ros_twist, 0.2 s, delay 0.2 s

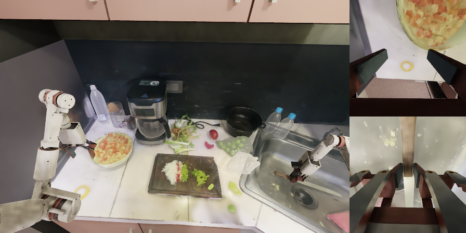R 537 -646 63, 2 -1 -100, 92 -40 2, 23. L 517 413 271, 0 2 -100, 1 -100 -2, 78. Base. Camera 112 1 843, 77 0 -64, 1 -100 0

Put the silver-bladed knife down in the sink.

right_twist: {linear: {x: -0.002, y: 0.001, z: -0.008}, angular: {x: 0.00, y: 0.00, z: 0.00}}
right_gripper: {position: 0.010}
left_twist: {linear: {x: 0.000, y: 0.000, z: 0.000}, angular: {x: 0.00, y: 0.00, z: 0.00}}
left_gripper: {position: 0.078}
cmd_vel: {linear: {x: 0.000, y: 0.000}, angular: {z: 0.00}}
